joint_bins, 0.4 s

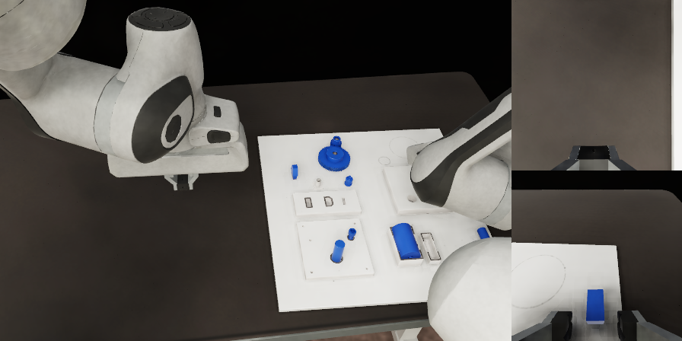R joints -53 43 24 -140 -13 212 19, 506 -448 28, 61 -1 -79, -1 -100 0, 33. L joints -6 7 -18 -147 5 153 20, 409 56 129, 0 0 -100, -6 -100 0, 0. Camera -98 27 708, 66 -11 -74, -14 -99 2

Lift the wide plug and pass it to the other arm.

126 128 129 128 127 127 127 0 128 128 128 128 128 128 128 0
